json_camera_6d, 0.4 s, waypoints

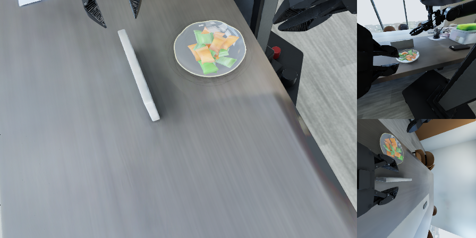R -116 -196 666, 34 93 -13, -94 33 -10, 57. L 201 -188 663, -73 29 62, 68 37 63, 18. Camera 602, -7 -47 -88
{"right": {"position": [-0.116, -0.196, 0.666], "rotation": [0.054, -0.160, -0.986, -0.937, 0.332, -0.105], "gripper": 0.057}, "left": {"position": [0.201, -0.188, 0.663], "rotation": [0.041, -0.883, 0.467, 0.684, 0.366, 0.631], "gripper": 0.018}}

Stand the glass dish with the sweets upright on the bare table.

{"done": true}
